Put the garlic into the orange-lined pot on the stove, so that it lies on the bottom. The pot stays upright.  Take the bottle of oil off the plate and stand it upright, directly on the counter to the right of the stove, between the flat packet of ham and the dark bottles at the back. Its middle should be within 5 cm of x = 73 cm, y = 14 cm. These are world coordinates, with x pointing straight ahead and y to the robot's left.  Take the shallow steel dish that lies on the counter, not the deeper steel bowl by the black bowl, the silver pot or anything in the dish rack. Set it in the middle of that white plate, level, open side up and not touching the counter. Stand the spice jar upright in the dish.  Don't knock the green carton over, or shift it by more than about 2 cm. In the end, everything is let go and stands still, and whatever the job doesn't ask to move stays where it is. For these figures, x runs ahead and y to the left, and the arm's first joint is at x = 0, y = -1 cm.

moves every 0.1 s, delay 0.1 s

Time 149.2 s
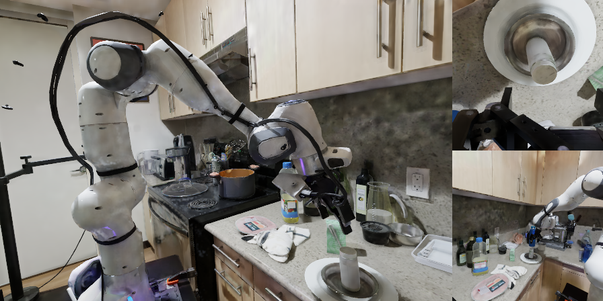C507 R570576393534594506484500599088e442467396

done
